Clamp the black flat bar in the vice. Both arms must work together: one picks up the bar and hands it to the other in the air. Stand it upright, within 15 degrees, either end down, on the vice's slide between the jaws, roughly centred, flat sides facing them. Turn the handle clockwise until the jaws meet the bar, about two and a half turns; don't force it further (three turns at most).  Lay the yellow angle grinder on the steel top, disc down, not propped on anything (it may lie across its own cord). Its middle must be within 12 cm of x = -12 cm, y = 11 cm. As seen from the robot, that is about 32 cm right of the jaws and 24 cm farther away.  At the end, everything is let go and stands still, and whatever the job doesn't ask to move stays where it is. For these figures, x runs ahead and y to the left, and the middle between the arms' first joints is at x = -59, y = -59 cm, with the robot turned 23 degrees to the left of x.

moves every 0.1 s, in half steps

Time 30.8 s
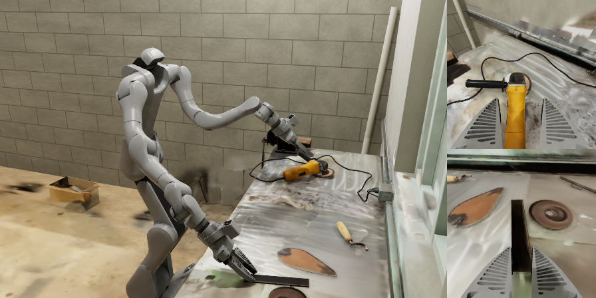C520 R523723539570570484479500402038e424637624 L605684750566570527537501407084e475644754

R498500501500500500462
hold
hold
hold
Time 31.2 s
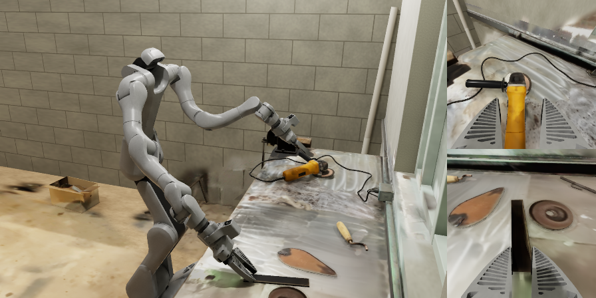C520 R523723540570570484479499402038e423638624 L605684750566570527537501407084e475644754

hold
R489498506501504502490
R479496512
R468498522500506500490
R459500528500508500490
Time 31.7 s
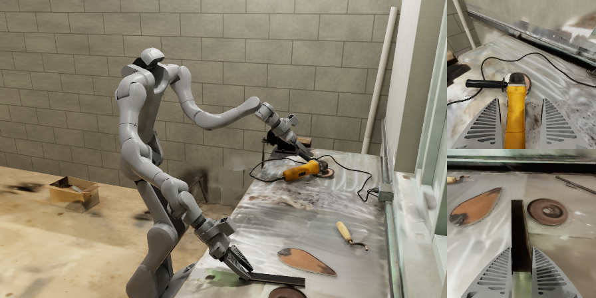C520 R518722541569570481474499403038e414643626 L605684750566570527537501407084e475644754

R454508536500508500490
R454510538500508500490
R457508539501508502490
R457506541501508502490
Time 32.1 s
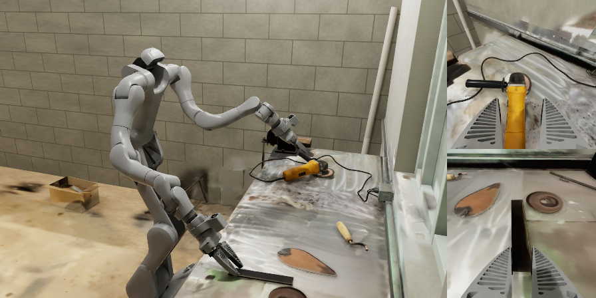C520 R509722547567570476467499405038e401650632 L605684750566570527537501407084e475644754

R459504538500508500490
R464504535502506499490
R475504526
R482502519499504498490
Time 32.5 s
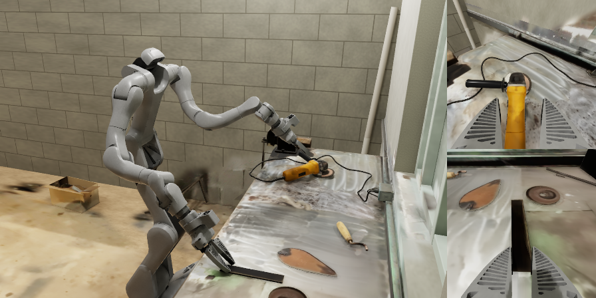C520 R502723552566571473463499407038e393654637 L605684750566570527537501407084e475644754

R483500517
R486500520502504499490
R488498515
R493498511
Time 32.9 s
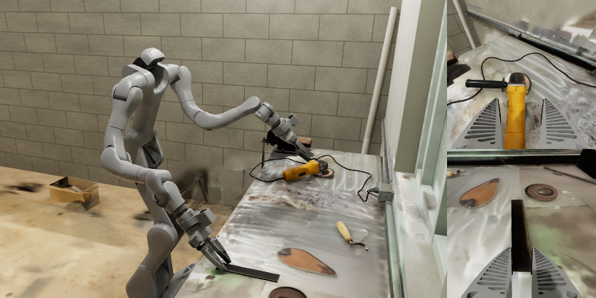C520 R499723554565571472461499408038e389655641 L605684750566570527537501407084e475644754

R495500508
R493500509499502498490
R493500509
R493500511500502500490
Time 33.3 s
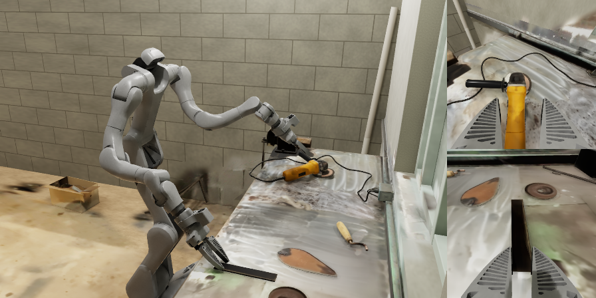C520 R497723556565570471460499408038e388656642 L605684750566570527537501407084e475644754

R496500506
R499500504
hold
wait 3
R501498502501500497520
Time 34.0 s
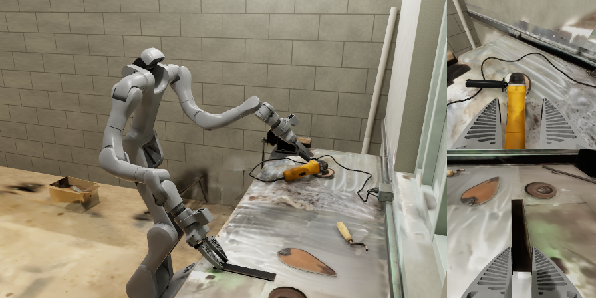C520 R496723556564570470459499409038e387656643 L605684750566570527537501407084e475644754

R501498502501500497520
R503498501500500500520
R504496501500500500505
hold
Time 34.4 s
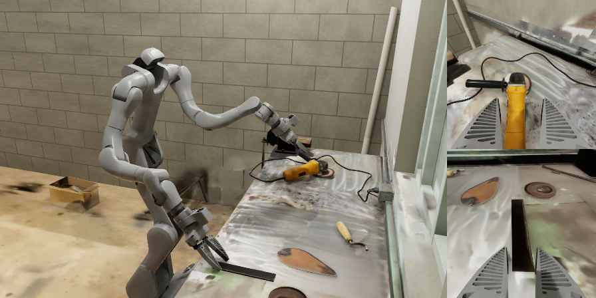C520 R496723556565570470459499409056e388656643 L605684750566570527537501407084e475644754

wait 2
R517488494
R532476488
R544480482503496508500
R550492480505494515500
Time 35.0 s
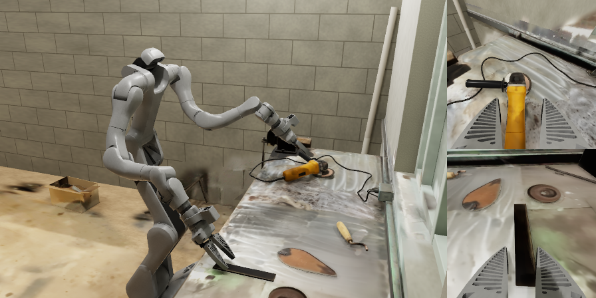C520 R503721556563573474461500408056e394654638 L605684750566570527537501407084e475644754

R553490470506494517500
R548488468505494515500
R534486471504496511500
R527490475503498509500
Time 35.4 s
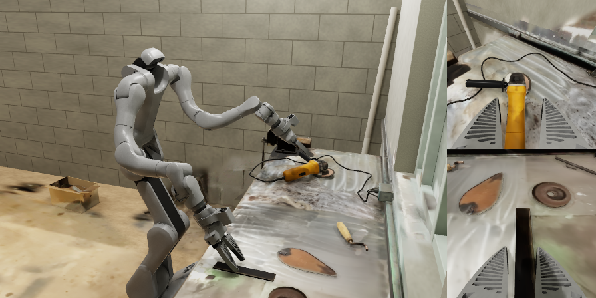C520 R511721552556580480466500406056e409646629 L605684750566570527537501407084e475644754

R525496480503498509500
R521494482503498508500
R517494483502498506500
R512496487
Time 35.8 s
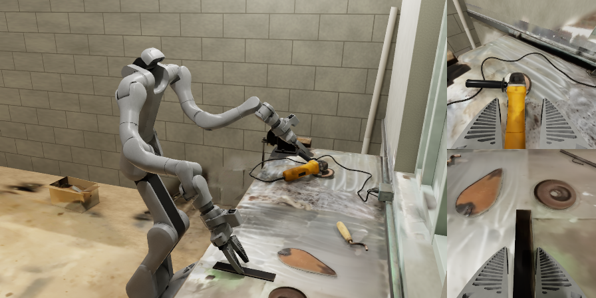C520 R515722551552584483467501406056e417641625 L605684750566570527537501407084e475644754

R509498490
R506504494501500502500
R505508496
R507506495
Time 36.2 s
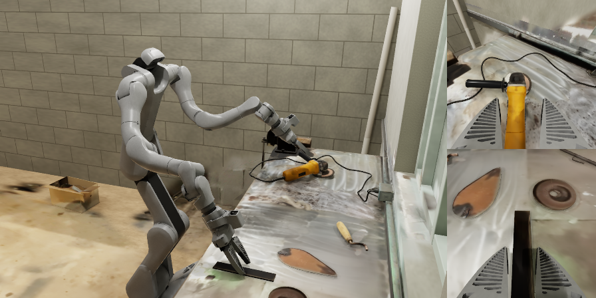C520 R516722549551584483467501406056e420639625 L605684750566570527537501407084e475644754

R504510499
R502508499
R501504497
hold
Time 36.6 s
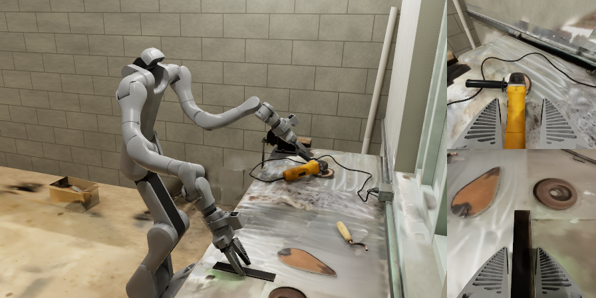C520 R516723549551584483467501406056e421639625 L605684750566570527537501407084e475644754

hold
hold
R500502500498498501500
R499504498496496501500
hold
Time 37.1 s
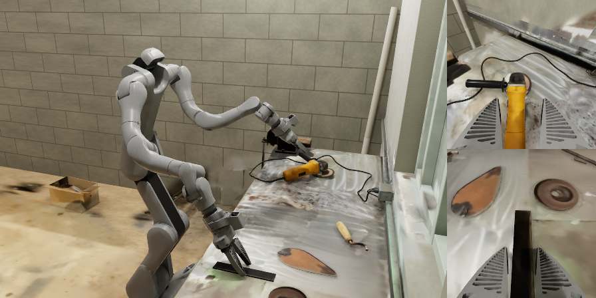C520 R517724549551584483468500405056e421639625 L605684750566570527537501407084e475644754

hold
R496502499
R496502499
R496502499
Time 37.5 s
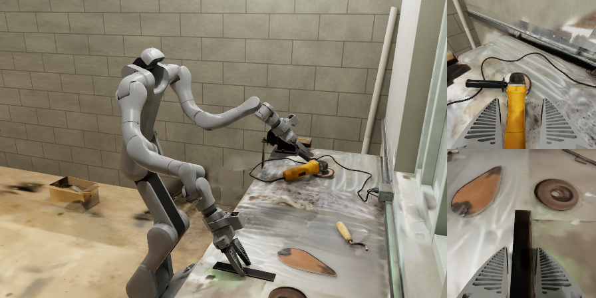C520 R516724549551584483469500405056e421639625 L605684750566570527537501407084e475644754

hold
hold
hold
R500500500500502500460
R500500500500502500460
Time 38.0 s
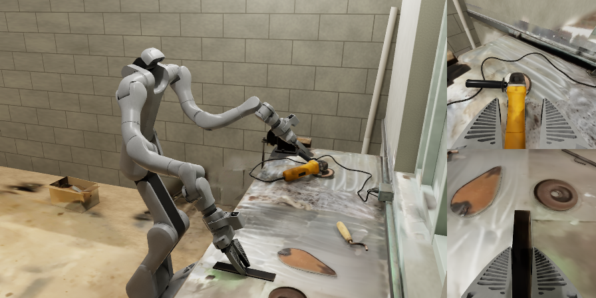C520 R516724549551584482469499405038e420640625 L605684750566570527537501407084e475644754

R500500500501500502462
R498502501501500502462
R498502501500500500462
hold
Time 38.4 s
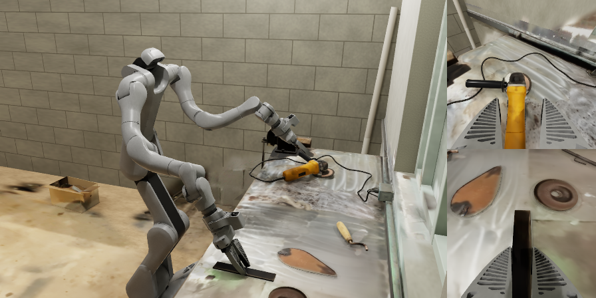C520 R516724549551584483469499405038e420640625 L605684750566570527537501407084e475644754

hold
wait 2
R498478507
R498458513
R502440516
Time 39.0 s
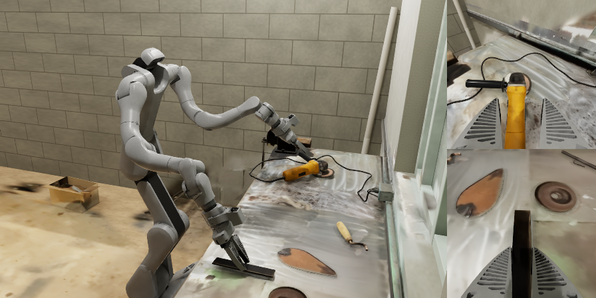C520 R516719551550585483468499405038e419640624 L605684750566570527537501407084e475644754

R500438517
R501436519
R501438519
R502460510
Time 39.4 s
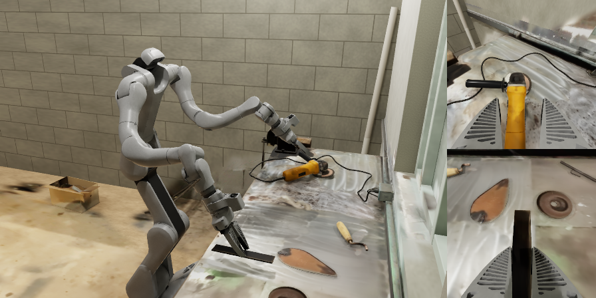C520 R515708555550585483469499405038e416640623 L605684750566570527537501407084e475644754

R503484501
R502494499
R504494499
R504494499
R504494501
R504494501
R504496499
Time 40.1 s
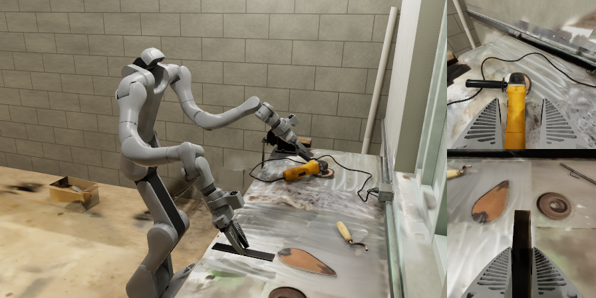C520 R515707555550585482469499405038e416640623 L605684750566570527537501407084e475644754

hold
hold
R509490524511506500490 L487498494501504496465
R515480546519510499490 L476494487500508489465
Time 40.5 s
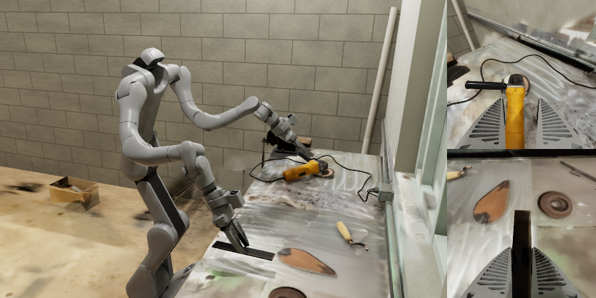C520 R516706557550585485466503406038e417639623 L605682749569568525535499406056e473646754

R521472563525512499490 L462500484500512489483
R523468568525512499490 L455502487500514487505
R507470549522514501490e483452449 L460504489500512489500
R505464554524518502490e491454457 L459506492500512489500
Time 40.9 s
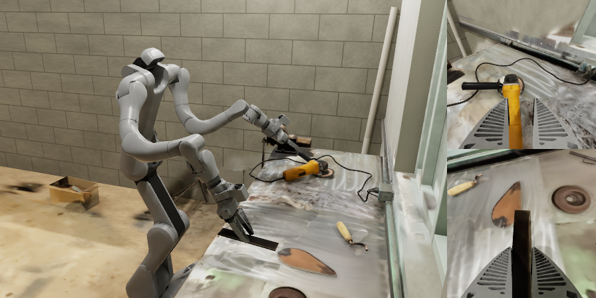C520 R520702569551586495461517410038e418634618 L598681745577562519526496404049e462653759

R508460563529518502490e501460468 L458498485502516487500
R510462556526516501490e507470478 L462500490502512489500
R514462557526516501490e514480491 L462502490500512487500
R516468556524516502490 L460496485499514485500e442526570
